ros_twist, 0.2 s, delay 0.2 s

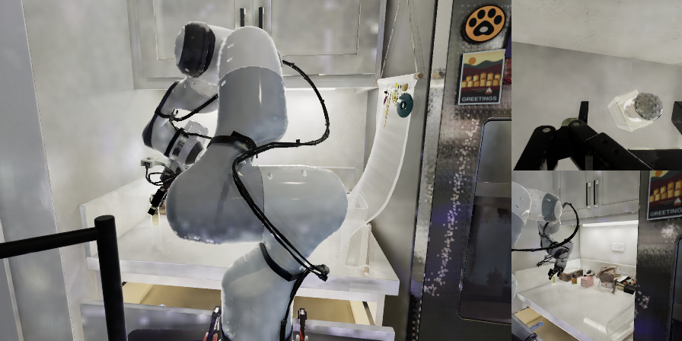R 593 363 60, 0 50 -87, 100 0 0, 79. Camera -408 3 414, 98 0 -21, 0 -100 0

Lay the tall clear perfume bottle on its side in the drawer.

twist: {linear: {x: 0.009, y: 0.005, z: -0.005}, angular: {x: 0.00, y: -0.01, z: 0.00}}
gripper: {position: 0.036}
